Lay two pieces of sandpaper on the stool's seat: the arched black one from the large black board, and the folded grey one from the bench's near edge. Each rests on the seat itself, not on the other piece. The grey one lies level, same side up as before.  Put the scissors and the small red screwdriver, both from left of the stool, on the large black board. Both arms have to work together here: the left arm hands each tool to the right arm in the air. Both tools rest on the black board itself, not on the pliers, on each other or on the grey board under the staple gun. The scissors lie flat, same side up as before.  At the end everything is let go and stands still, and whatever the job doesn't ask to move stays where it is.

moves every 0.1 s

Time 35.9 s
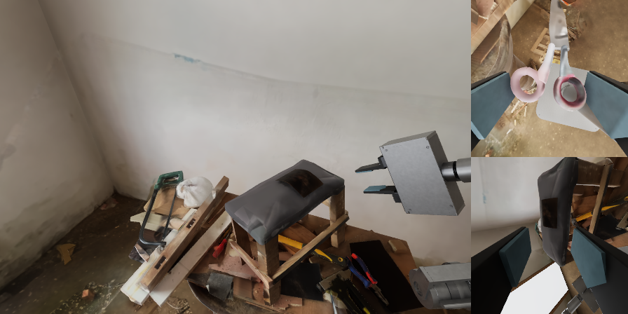C534 R578589356455564562538577448044e613604302 L504686291552585512523500403073e417640246 E500536

L503499496
hold
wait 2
R496504500498500501500e499501500
R488515498494501501500e497504497
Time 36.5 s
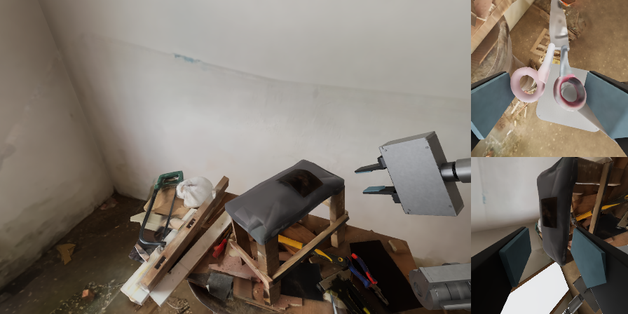C534 R577590356455565561537576446044e613605302 L504686290552584512523500403073e417640245 E500536

R478529494489502500500e494509494
R467543489485502500500e490514491
R459554482482503500500e487518487
R454564473479504499500e485520485
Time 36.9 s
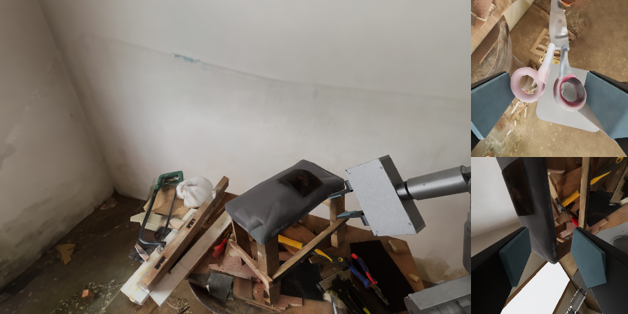C534 R561610350457578546533561428044e608611297 L504686290552584512523500403073e417640245 E500536

R450570464477505498500e484522482
R448574453477506498500e482523479
R450573444477506497500e481523476
R453568438478505496500e480521477
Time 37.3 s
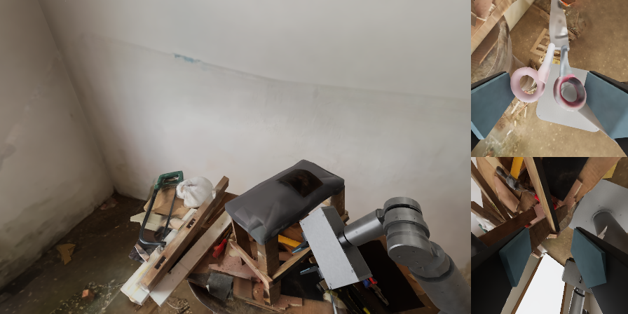C534 R539641329463591520527531409044e601620289 L504686290552584512523500403073e417640245 E500536

R457561434480505495500e480519476
R463554432483505495500e481517476
R470545435485504495500e485515477
R477535444488503495500e486510482
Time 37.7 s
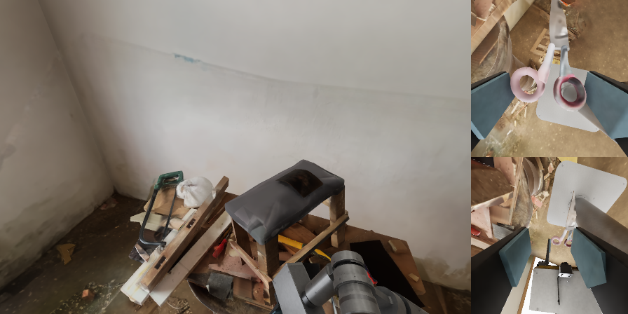C534 R524663301471596499520505402044e593627279 L504686290552584512523500403073e417640245 E500536

R482524457492502497500e490508485
R491513476495501499500e495504491
R497505491e498502497
hold
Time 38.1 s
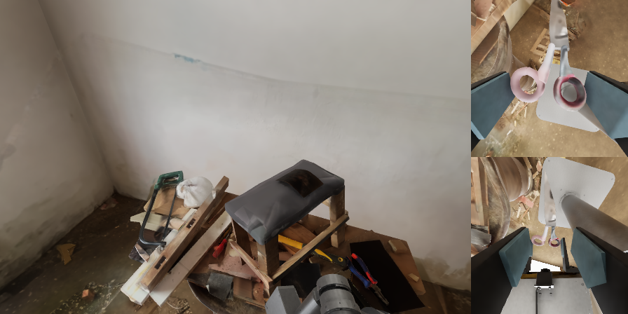C534 R521668292473596494519499402044e591629275 L504686290552584512523500403073e417640245 E500536

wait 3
R495511500e498503495
R487535499500502500500e495508482
R485553496501502500500e495512473
R490544493e496509477
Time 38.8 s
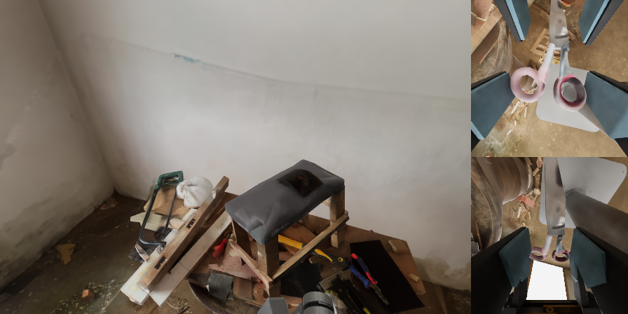C534 R516683291472596495517500401044e590632269 L504686290552584512523500403073e417640245 E500536

R497519494e498504490
R499503498
hold
hold
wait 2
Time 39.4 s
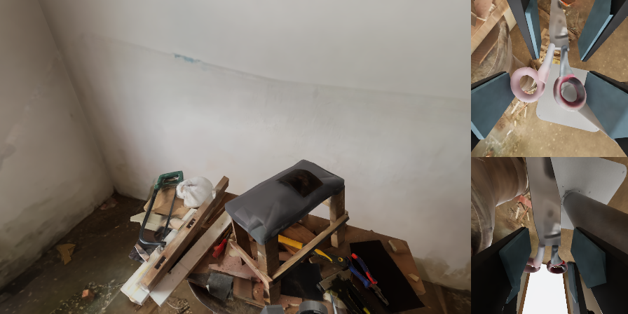C534 R515686290473596494517499402044e589633266 L504686290552584512523500403073e417640245 E500536

R500500500500500500463
R500500500500500500463
R500500499500500500478
R500500499500500500483
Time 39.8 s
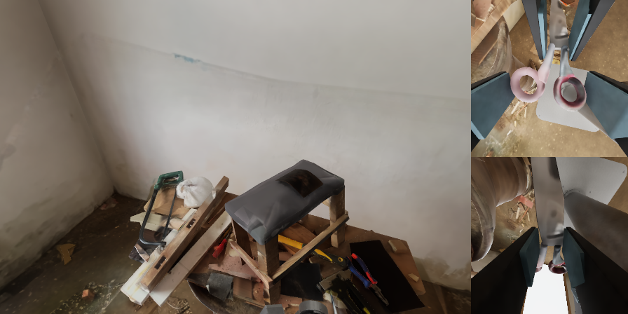C534 R515686290473596495517499401025e589633266 L504686290552584512522500403073e417640245 E500536

R500500500500500500483
R500500500500500500483
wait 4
L499501500500500500514
L500500500500500500510
L500500500500500500505
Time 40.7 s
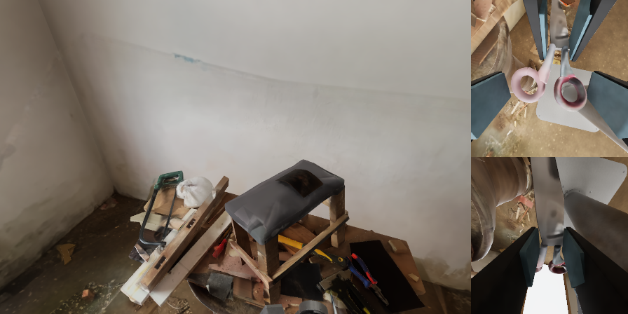C534 R515686290473596495517500401025e589633266 L504686290552584512523500403081e417640245 E500536

hold
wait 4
R508492504 L494491503
R516485507 L489482506
R524478511 L483476512500498500500e504499498
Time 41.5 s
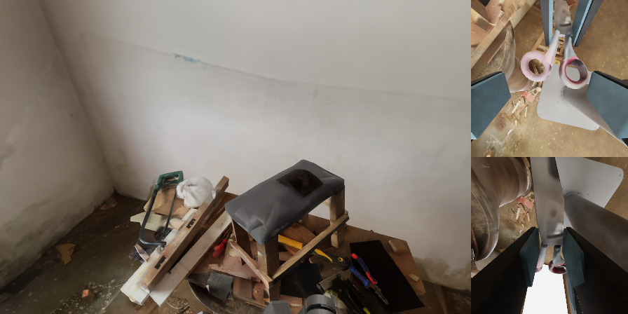C534 R520682291473596494518499402025e592632268 L501680292552585512523500403081e417640247 E500536

R530472513 L479471518500497499500e505499499
R532470515 L479471524500494497500
R532470515 L479473529501493497500
R532470515 L479475530502493497500
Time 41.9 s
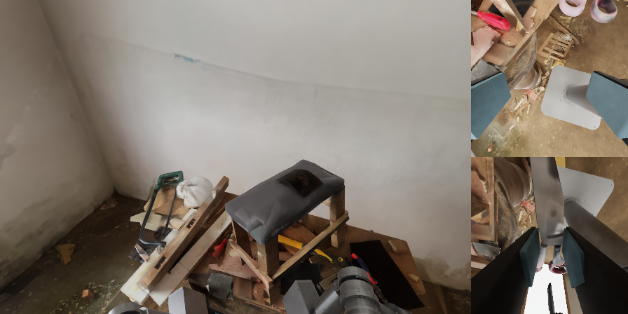C534 R534669297473596494518499402025e600630273 L492668303554582517531500405081e417640249 E500536

R532469515 L479475531502492497500
R525476512 L483480524501494498500
R520482511 L487484519501495498500
R510490506 L493492510
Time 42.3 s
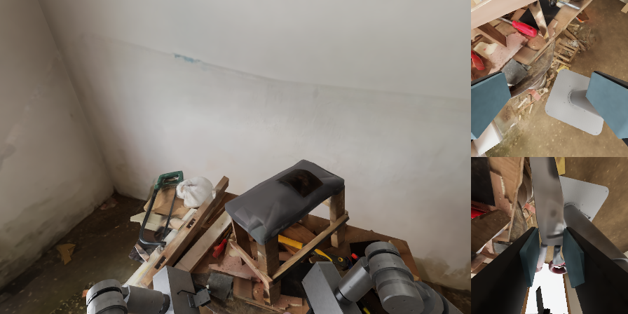C534 R544660302473596494517499401025e605627278 L485660312555580523539500408081e415639254 E500536

R502498502 L498499502e496499505
Le497499504
hold
hold
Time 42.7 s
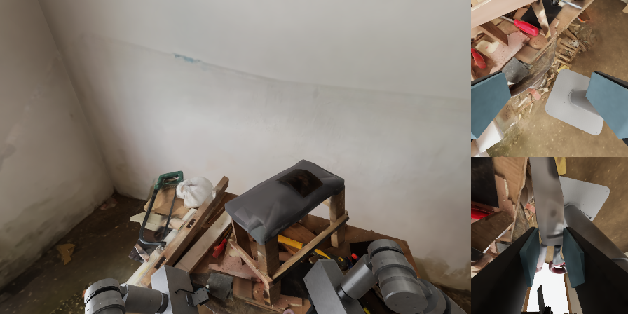C534 R544659303473596495517499401025e606627278 L484661312555581523540500408081e414639254 E500536

hold
R502501503500503499490e501499501
R506506513498510499490e505498502
R512513526497518499490e511496503
R521519538496526498490e516493505
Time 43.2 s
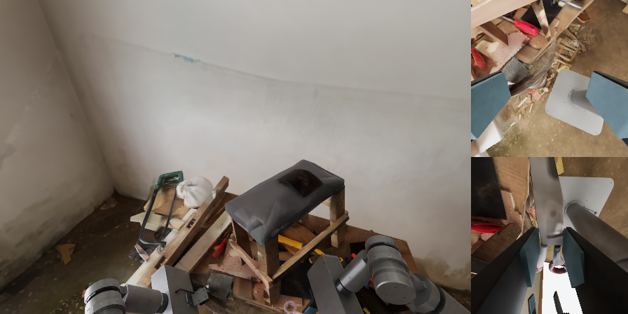C534 R548664310473596497497496400025e609625279 L484661312555580523540500408081e414639254 E500536

R531523549495533498490e520491506
R542525557496538498490e522489507
R555525562497542498490e524488506
R567524564498544498490e525486506
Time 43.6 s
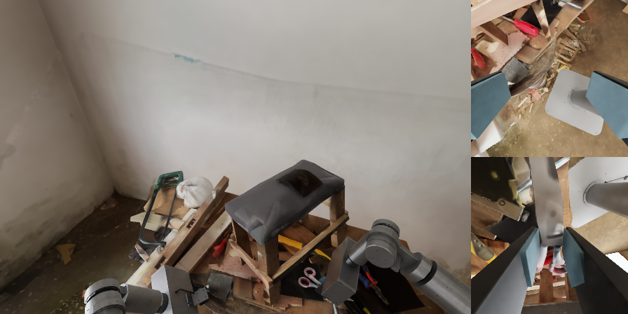C534 R567675336477597507440491420024e619621281 L484661312555580523540500408081e414639254 E500536

R579522563500545498490e526485505
R586517558502544499490e525485503
R587512548503540499490e523486502
R582508538504535499490e519487501
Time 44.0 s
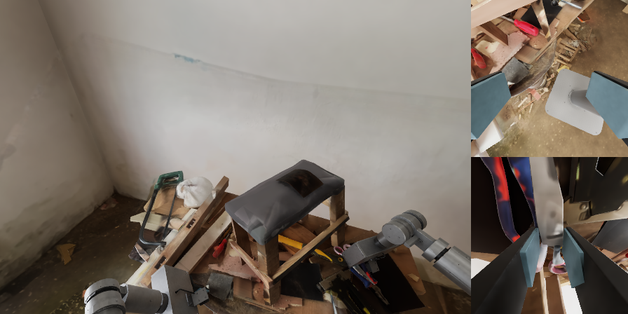C534 R603682359487597522404494472024e629615283 L484661312555580523540500408081e414639254 E500536

R574504528504530499490e516489500
R556501517503522500490e512492500
R534500508502512500490e507495500
R512500503501504500490e502498500
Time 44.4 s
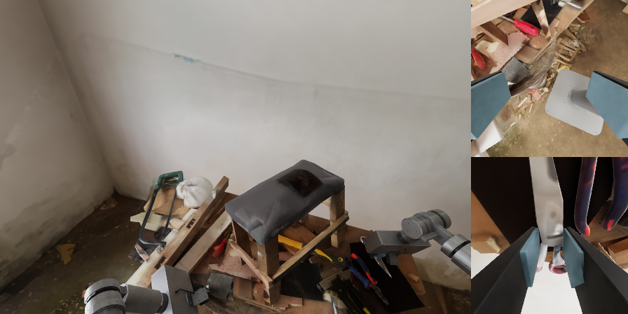C534 R623683366495596528400495499024e634612283 L484661312555580523540500408081e414639254 E500536

hold
hold
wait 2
R501510502499501501490e496501502
R504527504499503502490e490503505
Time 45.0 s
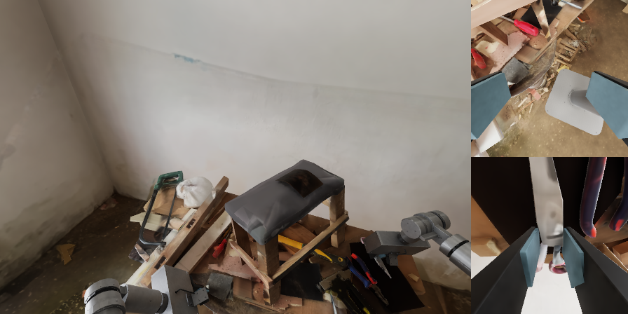C534 R624686367494596528400494501024e633612283 L484661312555580523540500408081e414639254 E500536

R505529502500503502490e490504504
R502514500e495502501
R500503499
hold
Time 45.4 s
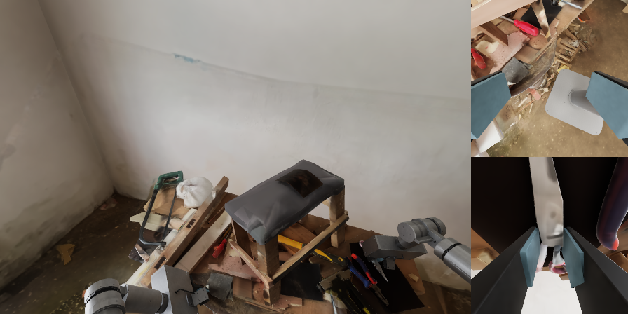C534 R625692367493596528400492503024e631613284 L484661312555580523540500408081e414639254 E500536

hold
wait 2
R500501500 L501499500500500500460
R500503500 L501499500499500500460
R500503500 L500500500500500500470
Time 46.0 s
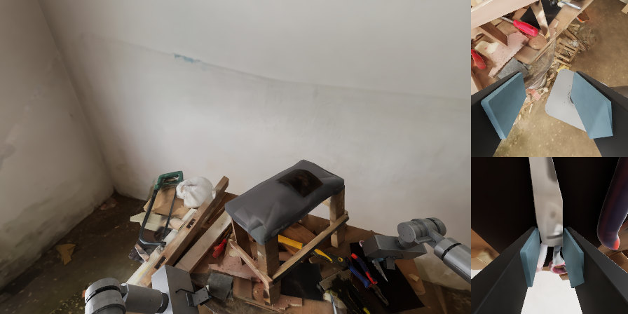C534 R625692368493596529400492503024e630613284 L484661312555580523539500408045e414639255 E500536

R500502500 L499500501500500500488
R500502500 L500500499499501500495e496499505
R500503500
R500503500
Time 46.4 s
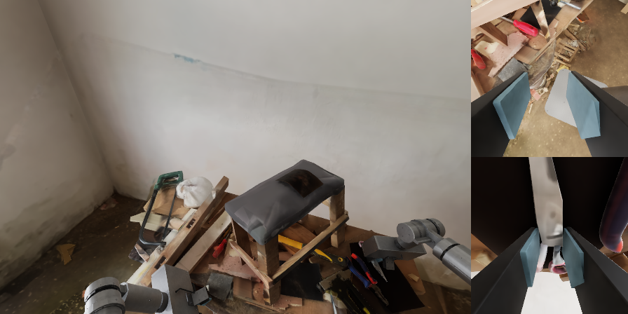C534 R625693368493596529400492503024e630613284 L484661312555580523539499408038e413639256 E500536

R500500500
R500500500
R500500500
R499498500
R500498499
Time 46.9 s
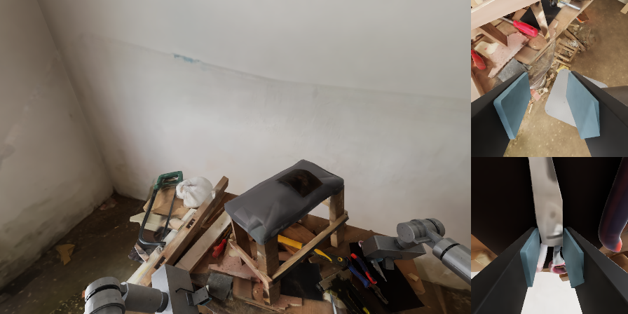C534 R625693368493595529400492503024e630613284 L484660312555580523539499408038e413639256 E500536

hold
hold
hold
hold
R500500500500500500518
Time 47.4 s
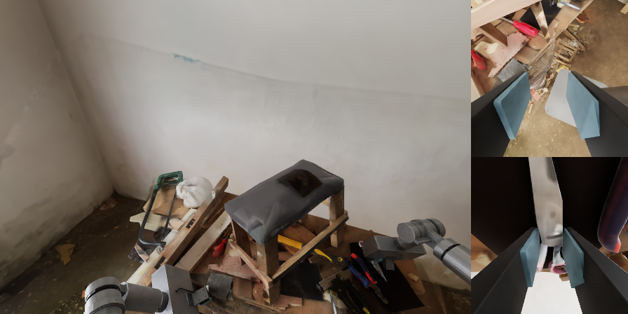C534 R625692368493596529400492503028e630613284 L484660312555580523539499408038e413639256 E500536

R500500500500500500518
R500499500500500500510
hold
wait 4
R500488500
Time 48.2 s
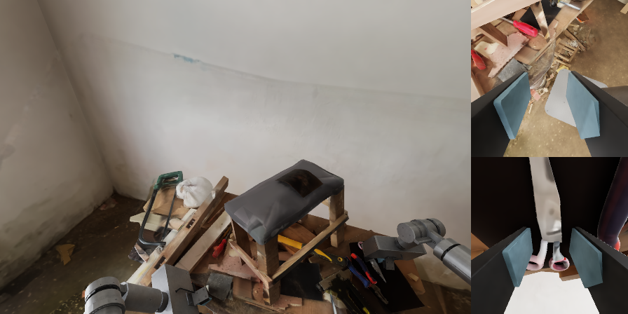C534 R625692367493596528400492503041e631613284 L484660312555580523539499408037e413639256 E500536

R500476500
R498471487500495500500
R496470472500490500500
R497472462500488500500
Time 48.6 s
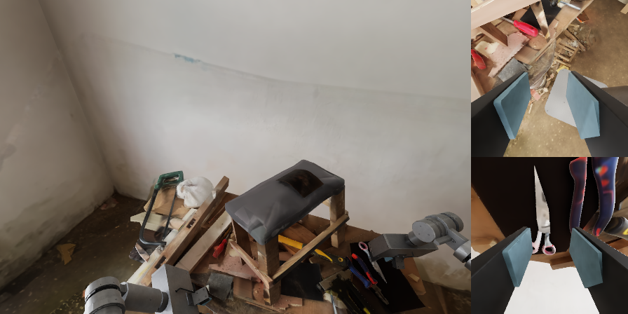C534 R623679359490596527401492493041e639612277 L484660312555580523539499408037e413639256 E500536

R496474461500488500500
R496475461500487500500
R495475460501487500500
R496480468500490499500
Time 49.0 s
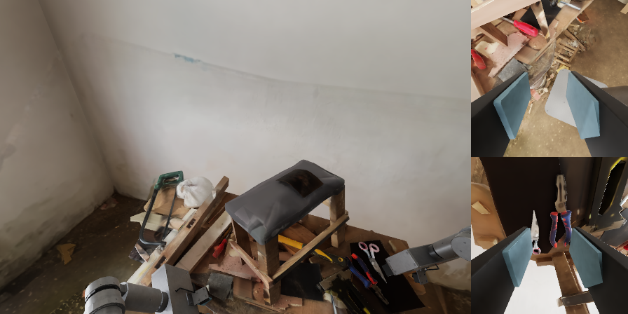C534 R621668342485596525404492474041e649611265 L484660312555580522539499408037e413639256 E500536

R499484475500492499500
R499492487500496500500
R501499497
hold
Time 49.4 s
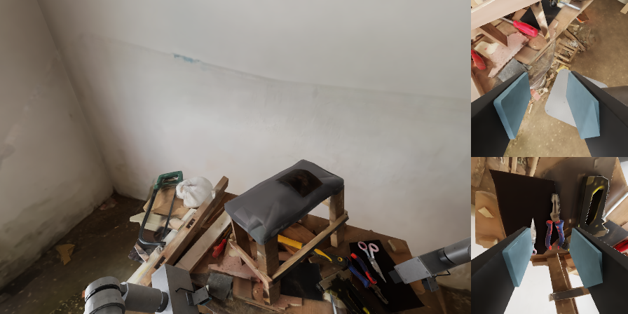C534 R621665338484596524405492469041e652609262 L484660312555580523539499408037e413639256 E500536

hold
L501502503500499500500e500500501
L503506512500495500500e500499504
L504511524500491501500e500498509
L504516534501488501500e500496514
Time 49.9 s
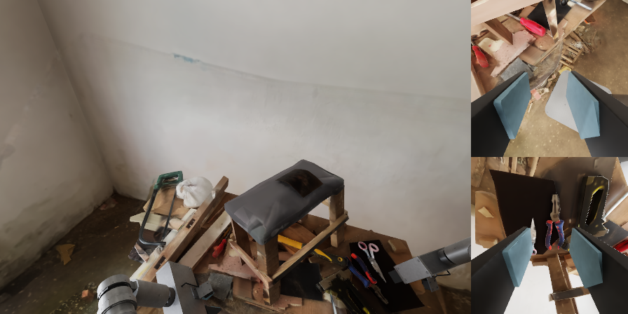C534 R621665338484596524405492469041e652609262 L486664319552581528548499412037e413638259 E500536

L504520542501486500500e499495516
L502524548501484500500e500494520
L499525552502483500500e500492522
L496525553503483500500e500492522
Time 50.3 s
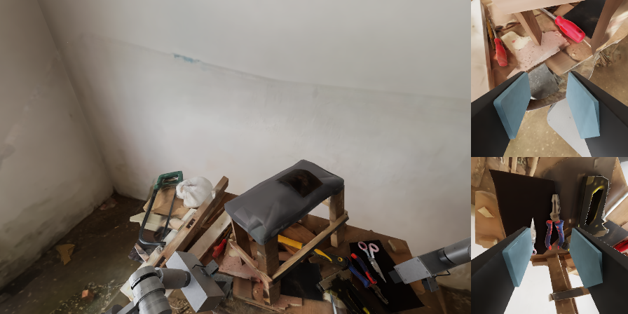C534 R621665338484596524405492469041e652609262 L487675341544580542568500427037e413636267 E500536

L493523551503484498500e500491521
L492521547503486497500e499491520
L488520544503488498500e500490520
L488517537502490498500e500491517
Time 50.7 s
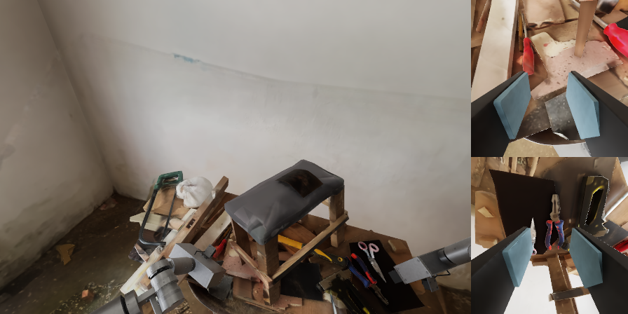C534 R621665338484596524405492469041e652609262 L483684360537576553582500443037e413632275 E500536

L489514529502492498500e500492514
L491510521502495499500e500495510
L495505512501497499500e500497506
L498502504e500499502
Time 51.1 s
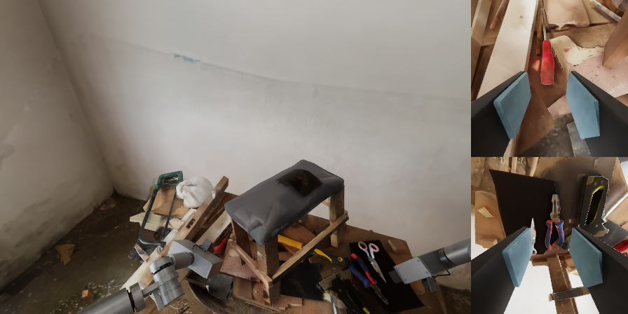C534 R621665338484596524405492469041e652609262 L479688368535574558586500449037e413630279 E500536

hold
hold
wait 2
L500501504e503499501
L500505512e513497501
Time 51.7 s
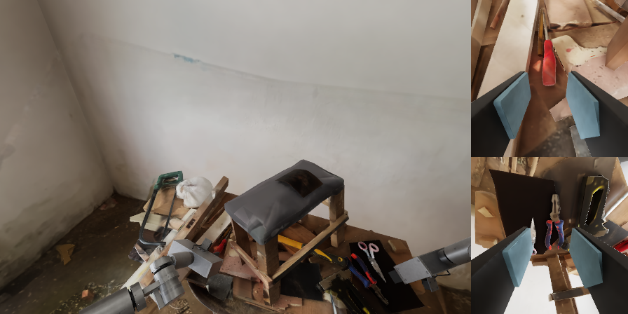C534 R621665338484596524405492469041e652609262 L479689370534574558586500449037e414629279 E500536

L501510516e523495500
L505516512e528494499
L509517504500501500500e525494499
L500500500500500500500
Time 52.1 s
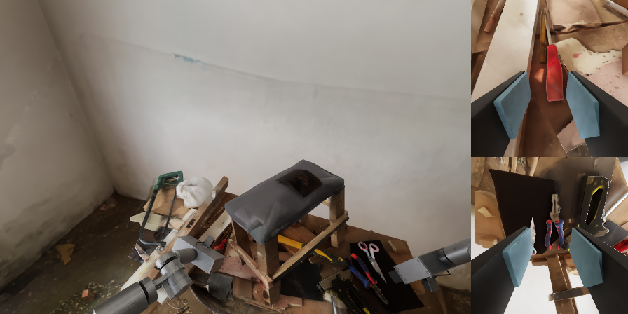C534 R621665338484596524405492469041e652609262 L481691374535573558586500448037e422628279 E500536

L500500500500500500500
L498495505503502501500
L498495501
hold
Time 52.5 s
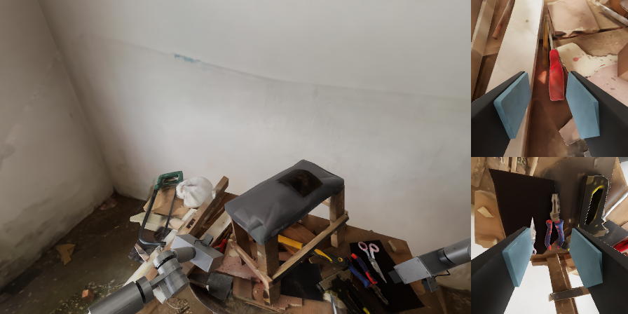C534 R621665338484596524405492469041e652609262 L480689375535572559585501448037e419628280 E500536

hold
hold
L500500499500500500495
L502499498500500500495
L502500498
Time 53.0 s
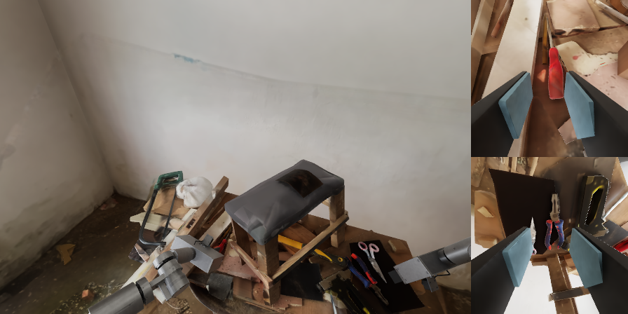C534 R621665338484596524405492469041e652609262 L480689374535573559585501448033e419628279 E500536

L502500498499500500500e492497507
L502499498e490497509
L502498499
L501501499499500500500
